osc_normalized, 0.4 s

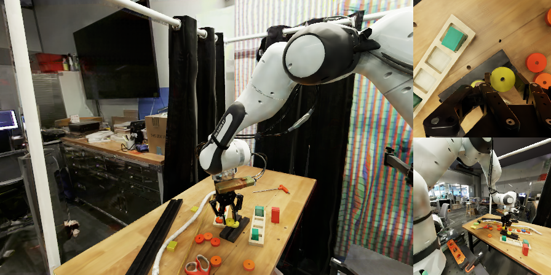R 567 -35 68, -20 5 -98, 41 91 -4, 36. Camera 108 480 561, 72 -65 -22, -68 -73 -5

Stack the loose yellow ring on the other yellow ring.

[0.037, -0.188, -0.026, 0.080, 0.079, -0.011, 0.50]
